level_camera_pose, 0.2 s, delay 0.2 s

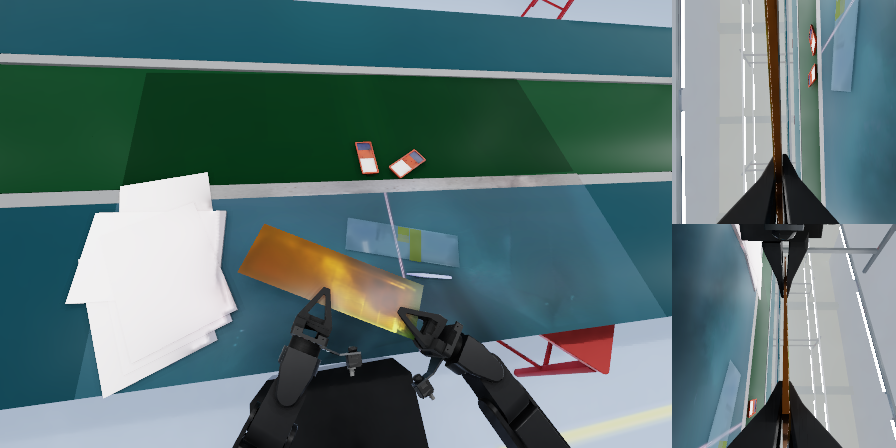R 196 531 66, -82 0 57, 0 -100 -1, 3. L 40 530 101, 34 0 94, -2 100 0, 3. Camera 647, 11 90 43, 99 -12 0
R549633267418500557500400499003 L510633275534500594498600500003

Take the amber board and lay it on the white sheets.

R549633267418500557500400500000 L511633276533500594500600500000
